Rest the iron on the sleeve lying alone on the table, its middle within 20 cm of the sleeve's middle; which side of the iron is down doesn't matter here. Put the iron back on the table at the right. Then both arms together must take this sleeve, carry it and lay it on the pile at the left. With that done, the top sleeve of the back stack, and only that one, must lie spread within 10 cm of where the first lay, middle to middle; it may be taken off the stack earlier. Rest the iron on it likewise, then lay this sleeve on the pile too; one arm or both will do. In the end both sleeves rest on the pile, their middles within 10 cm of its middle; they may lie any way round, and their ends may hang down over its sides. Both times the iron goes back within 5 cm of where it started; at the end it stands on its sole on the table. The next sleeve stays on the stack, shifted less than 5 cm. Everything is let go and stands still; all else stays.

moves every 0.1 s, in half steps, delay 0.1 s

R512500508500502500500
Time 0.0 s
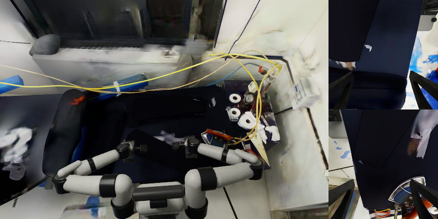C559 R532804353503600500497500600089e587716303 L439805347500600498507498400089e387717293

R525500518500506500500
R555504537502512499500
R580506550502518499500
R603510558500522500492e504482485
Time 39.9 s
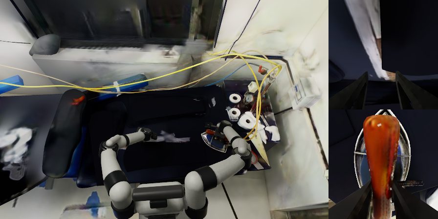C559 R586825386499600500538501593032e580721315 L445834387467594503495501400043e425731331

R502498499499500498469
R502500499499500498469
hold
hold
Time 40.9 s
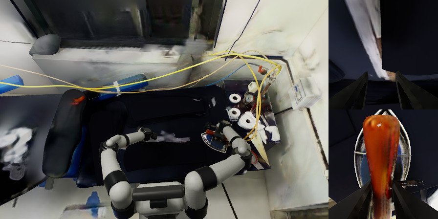C559 R586825385500600498538502592032e580720315 L445834387467594503495501400043e425731331

R467434503505490502490
R450438515511484500490
R462448527511488500490
R459456526513488501490
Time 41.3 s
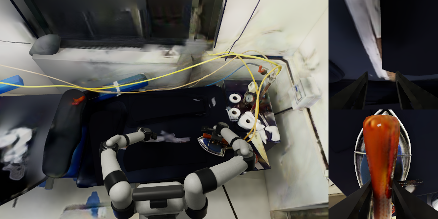C559 R578822378498600493532507595032e581716312 L445834387467594503495501400043e425731331

R452460516513486499490
R440462508510482498490
R455464522511486500490
R455464526513486501490
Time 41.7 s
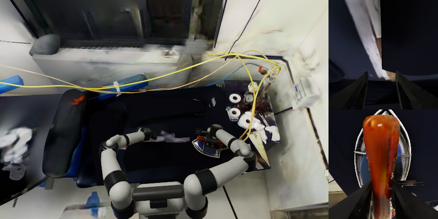C559 R567821374498600492523508597032e581714311 L445834387467594503495501400043e425731331

R447460523514484498490
R434462513513480499490
R447468518510486502490
R450470521512486502490
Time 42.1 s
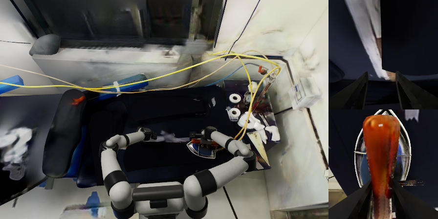C559 R558820370499600493514507599032e581712311 L445834387467594503495501400043e425731331

R441466519513482499490
R432466510511480500490
R448470516510486502490
R441472519510484502490
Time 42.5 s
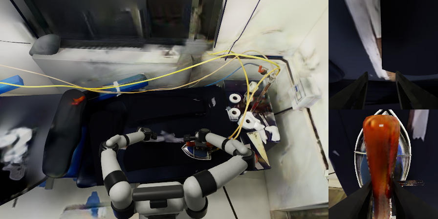C559 R548820367500600493505507600032e579712312 L445834387467594503495501400043e425731331

R434470518512482502490
R423470509511478500490
R443472514510484502490
R438474513511484504490e493500509
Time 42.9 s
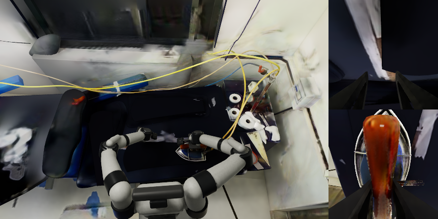C559 R538820364501600494495506600032e577712314 L445834387467594503495501400043e425731331

R433472511510482502490e490502513
R420476506510480502490
R437478510508484503490
R434480504505484507490
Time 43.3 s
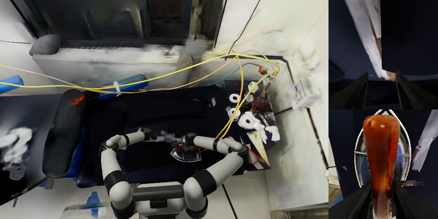C559 R528819362502600496486504599032e575713317 L445834387467594503495501400043e425731331

R442482503506484504490
R447482503507484501490
R455492506505486502490
R460496513506490504490
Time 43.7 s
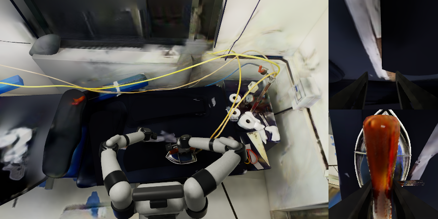C559 R520819359502600495478505598032e573715320 L445834387467594503495501400043e425731331

R473494518508494503490
R483498516506496504490
R486500519506496504490
R486502519506496504490
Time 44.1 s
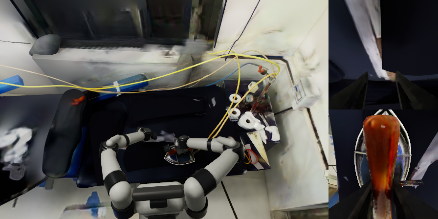C559 R518822359502600495477505597032e572717321 L445834387467594503495501400043e425731331

R481500517506496504490
R478498514507494506490
R478494514507494506490
R479498511504496505490
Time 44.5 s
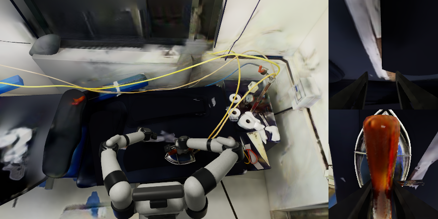C559 R519824359502600497477504597032e571718322 L445834387467594503495501400043e425731331

R481502511503496503490
R481502511504496505490
R480500509502496506525
R481500506502496506525
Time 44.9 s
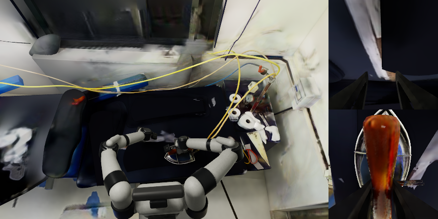C559 R518824360502600498476503597032e571718322 L445834387467594503495501400043e425731331

R481498506502496506522
R489498505502496504505
R493500503
R494500502
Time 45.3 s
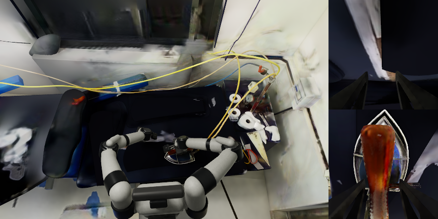C559 R516824361500600498475502597055e571719323 L445834387467594503495501400043e425731331

hold
hold
hold
hold
hold
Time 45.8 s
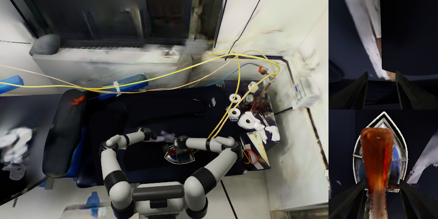C559 R516824361500600498474501597055e571719323 L445834387467594503495501400043e425731331

R510500498500504500489
R522500495500508500489
R517500495500508500460
R512500497499504498460
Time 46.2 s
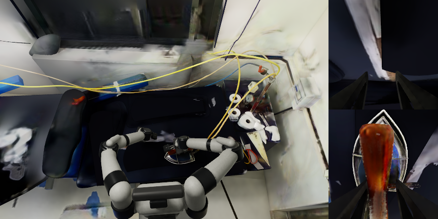C559 R517824360499600499476501597038e571719322 L445834387467594503495501400043e425731331

R505498502501500497469
R505498502501502497469
R505498502501502497469
R505484502
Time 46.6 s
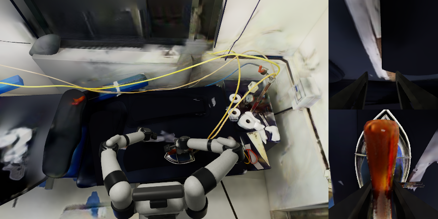C559 R518824360499600498477502597032e572719321 L445834387467594503495501400043e425731331

R505472502
R516458506500504500490
R523440518503506501490
R539448535504510500490
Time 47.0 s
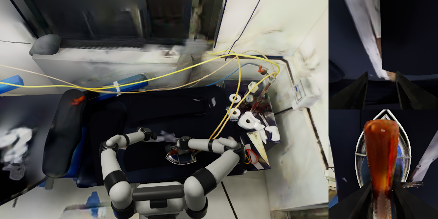C559 R521822358500600496480504598032e573717320 L445834387467594503495501400043e425731331

R551462548507514501490
R548472545505514502490
R556476544504514500490
R555478542505514502490
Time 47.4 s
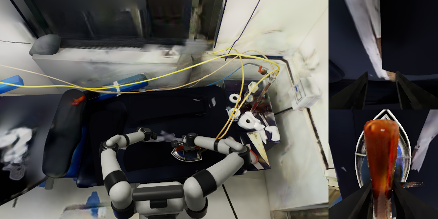C559 R532819363501600497489503599032e577713315 L445834387467594503495501400043e425731331

R561478546505518502490
R540478537505512502490
R538476538505512502490
R547476543505514502490
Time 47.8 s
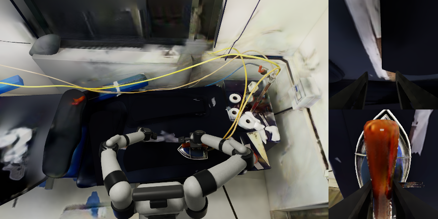C559 R543819367500600496499504600032e579713313 L445834387467594503495501400043e425731331

R561474550505516502490
R544474542506512499490
R548472540506514499490
R549474544505514502490
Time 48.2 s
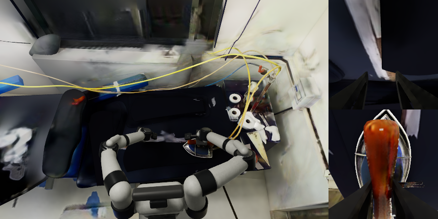C559 R553820371500600496508504600032e580713311 L445834387467594503495501400043e425731331

R559474551507516501490
R545470544508512499490
R549470542508512499490
R555472546507514501490
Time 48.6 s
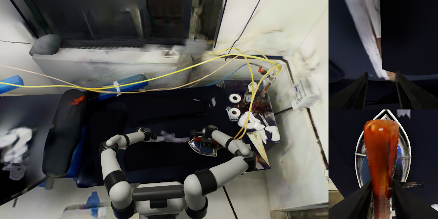C559 R563820375500600496517504599032e581714311 L445834387467594503495501400043e425731331

R562472552508518503490
R546468546506514499490
R547466543506512499490
R551468548507514501490
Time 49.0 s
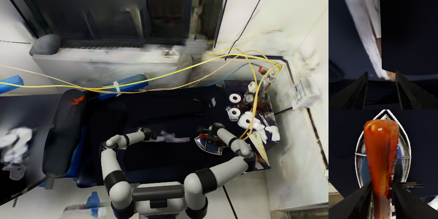C559 R573821379500600496526504596032e582715311 L445834387467594503495501400043e425731331

R556468554508514503490
R559468551508514499490
R549470544508512499490
R524474535507506501490
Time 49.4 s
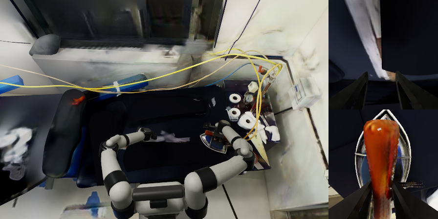C559 R584821383500600496535504593032e581718313 L445834387467594503495501400043e425731331

R504484531505502502490
R500490530507500501490
R500486530509500501490e503508501
R504484529509502501490
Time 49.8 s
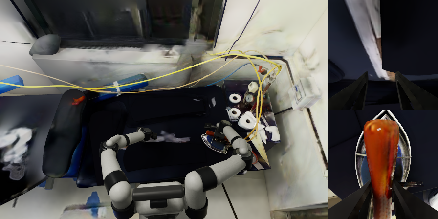C559 R585824384499600495537505593032e581721314 L445834387467594503495501400044e425731331

R510482528508502499490
R508484525508502499490
R505488522506500499490
R502492521
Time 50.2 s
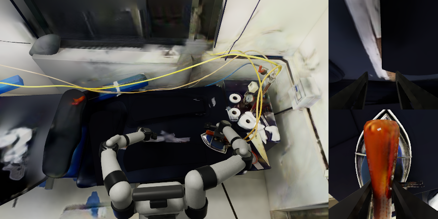C559 R585825385498600496537504593032e581722314 L445834387467594503495501400044e425731331

R503492516
R501496513
R501500513
R503500512
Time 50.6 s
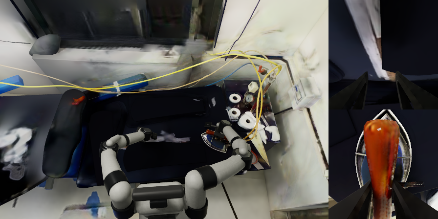C559 R586825386499600497537503593032e581723315 L445834387467594503495501400044e425731331

R504498509504500498525
R503498507504500498525
R503498507504500498523
R498500501501500502505
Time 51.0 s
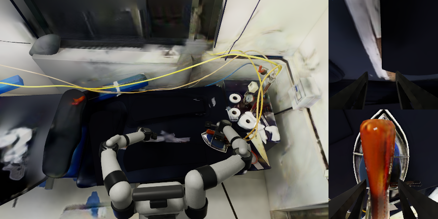C559 R586825387500600499537501593053e581723315 L445834387467594503495501400044e425731331

hold
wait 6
R500484500
R500468500
R498446496500492500500
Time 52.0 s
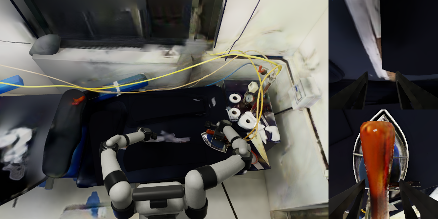C559 R586824388499600500537501593055e581722314 L445834387467594503495501400044e425731331

R496426495499486498500
R489450481497464499500
R482476473499442498500
R474496459497426499500
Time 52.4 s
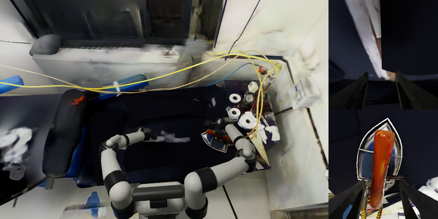C559 R584814388499600502519498598055e583715310 L445834387467594503495501400044e425731331

R471500452495420498500
R472496455497416497495
R472492460499416498495
R470496461499416498500
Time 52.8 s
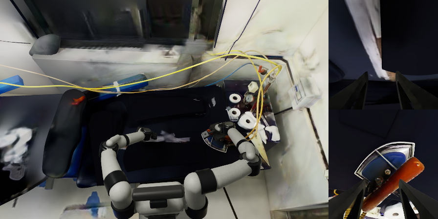C559 R577814379499600499461500592052e584713306 L445834387467594503495501400044e425731331

R470498461499416498500
R466498462500416500500
R465498463502416499500
R466510462502418499495
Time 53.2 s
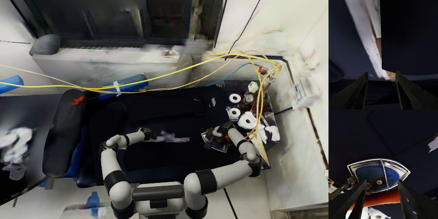C559 R571814371499600499415500553051e585712306 L445834387467594503495501400044e425731331

R465520463500418500495
R472548471497436499500
R474572474497454499500
R483584481498476501500e500554520
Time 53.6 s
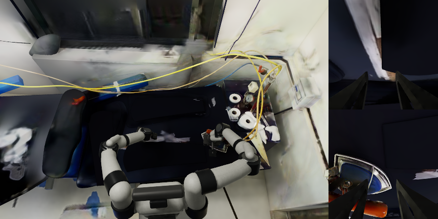C559 R566819366500600501400500505046e584714307 L445834387467594503495501400044e425731331

R491580489498492501500e499554518
R494558496
R494536501
R498514505
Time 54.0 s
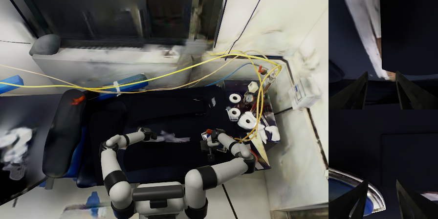C559 R564833362500600498400500497046e584722311 L445834387467594503495501400044e425731331

R501504506
R500500504
R501500506
R500500504
R500500504
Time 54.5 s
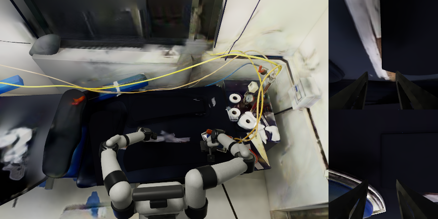C559 R564834363500600498400500497046e583723311 L445834387467594503495501400044e425731331

hold
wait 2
R500508500 L494504501
R500514500 L487508501
R499530498 L481522502
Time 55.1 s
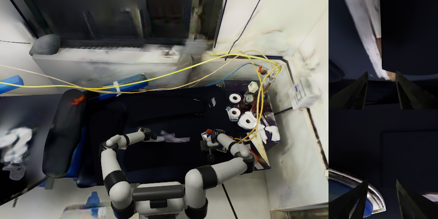C559 R564835363500600499400500497046e583724311 L445834387467594503494501400044e425731331

R501540497 L478536501
R499544498 L478544501
R498542496 L483542501
R498532501 L492534501
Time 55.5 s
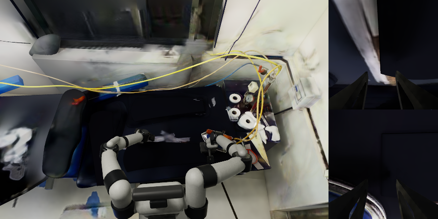C559 R564842363500600499400500497046e582729313 L440841386466594502495500400044e425735330

R499524498 L499526503
R500514500 L500516504
R500508500 L499510503
R501502502500498500460 L502504504502502499460
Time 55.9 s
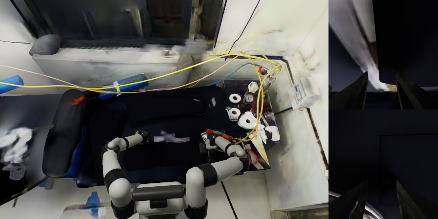C559 R564846363500600499400500497046e581732314 L439845386466594501495500400044e426738330

R500502500500498500460 L502502506500502500460
R506502498499500498469 L502502504500502500471
R505502496499502498490 L502502499500500500491
R506500498500500500492 L502502499500500500492
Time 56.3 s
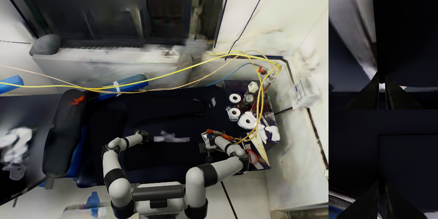C559 R563846364500600499400499496009e581732314 L439845387466594502494500400009e426738330

R503502497500500500492 L502502499500500500492
R501502497500500500492
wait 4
R496486500 L504486498
R489472500 L506470499
R486436502 L510428502
R480408504 L508394503
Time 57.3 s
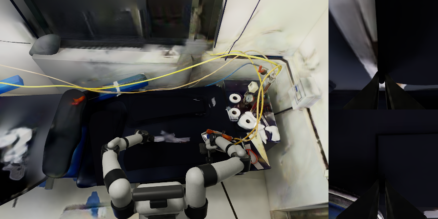C559 R564844363500600499400500497009e582729313 L440842387466594503494501400008e425736330

R469386504501500502492 L504370509499502498492
R469382498502504499492 L496364515500504500492
R470380491502508499492 L478362520502506504492
R473378483502510499492 L474364524502510504492
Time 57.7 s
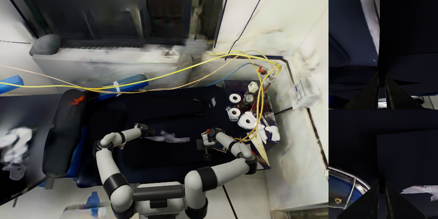C559 R555823362498600499400498499009e584717308 L441818389466594503491500400008e422719328

R464394472501514502492 L468380531500514504492
R455410465502518504492 L466398537500518504492
R442448457502522504492 L458436544501522506492
R435470454502524504492 L454462550502524506492
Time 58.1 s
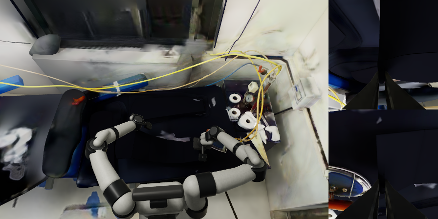C559 R546805355494600499401494511009e586705299 L437797395465593507479499402008e419705324

R426486449498526505492 L453482548501524506492
R419490448499526507492 L457492547501524506492
R418492450498526505492 L461496547501526506492
R415494449496526506492 L467498545502526506492
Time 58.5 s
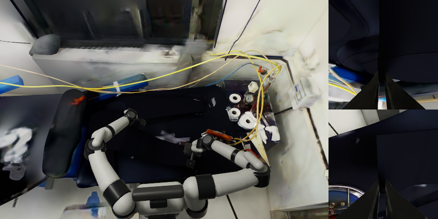C559 R529803344489599499405490529009e586703294 L428795404462592513462497407008e419705323

R410494452498524505492 L471496545502526506492
R405496452496524506492 L473496544502528504492
R398496450495524509492 L474498540502528504492
R397500448494524507492 L472498536502526506492
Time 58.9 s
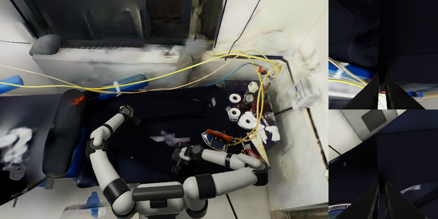C559 R511802335484599501413486547009e585705297 L422795413462590521445497416008e419707324

R395502447492524508492e462530584 L476498534502526506492
R389500450492524508492e445538600 L479498533502526506492
R382494459497522508492 L478496531502526506492
R374492460496520511492 L477496527504526505492e498512505
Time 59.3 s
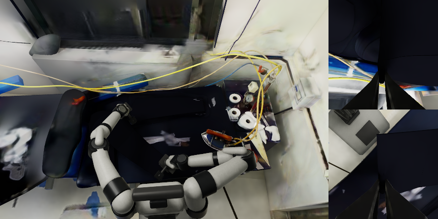C559 R491803325481598499425486565009e577714313 L418795420464588530430496428008e421710326

R372498455492522512492 L475496524503526503492e497512503
R370496456492522512492 L475498522503526503492
R367496455492520512492e361616566 L467494521504524505492
R364496458492520512492e352610542 L477494518504526505492
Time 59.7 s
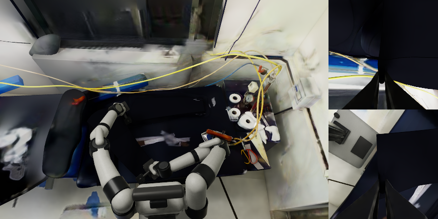C559 R467803318475597500439485578009e557736331 L413795425468586539418495443008e421712327

R362494463491522510492 L486494517503526503492
R361492464490522511492 L482494514503526503492
R361490464490522513492 L479494511506526504492
R359486471492522512492 L480494509505524502492
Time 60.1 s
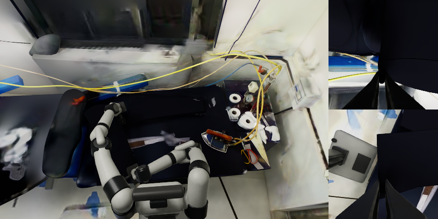C559 R441804313470595499455487588009e528754334 L410795428474584547409493460008e422714328

R356486475490522513492 L480494504505524502492
R354482474488522514492 L473494503505524502492
R371484477488518514492 L478498501504522500493
R382482479490516513492 L478500499504518500493
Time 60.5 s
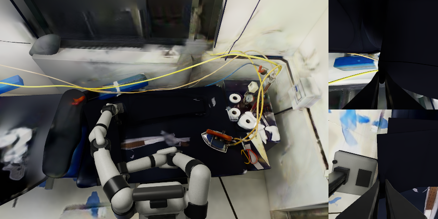C559 R416805310466594500472490595009e505761328 L408795429482583553403493478008e421714328

R404494485494514511492 L481510497503514501493
R418504485494510511492 L485520500504510500493
R443520490495506509492 L487538501504506500493
R458526494496504506492e478506479 L494552501504506498493
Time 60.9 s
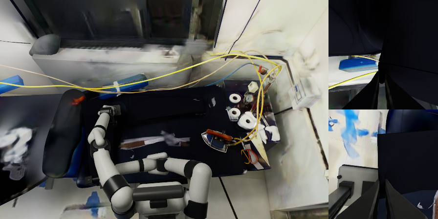C559 R399807309461592500482493598009e493762321 L404799428486581556401491488008e421717328

R477542486e491516480 L499568503
R488552481 L505578507
R495554478 L511576510
R498552481 L517578508
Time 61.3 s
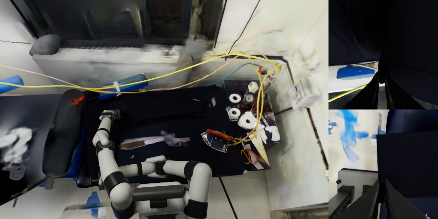C559 R396816307460592499484494598009e491764318 L401812429485581557401490490009e423727331

R498540479 L518570505
R496532480 L514562503
R493516483 L504540500
R491504489e502520484 L497524499
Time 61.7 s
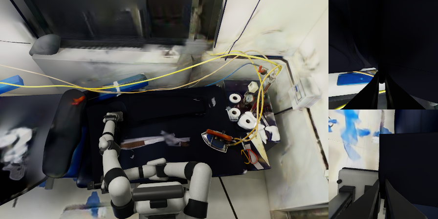C559 R397826304462592498484496599009e492768315 L403824431487580558401491490009e425738333

R489496494502500506527e502518484 L501510502
R493494488497500503527 L505504502e483514492
R493492494499498503521 L505498502501500497527e486506493
R497496497 L494494501500498500527
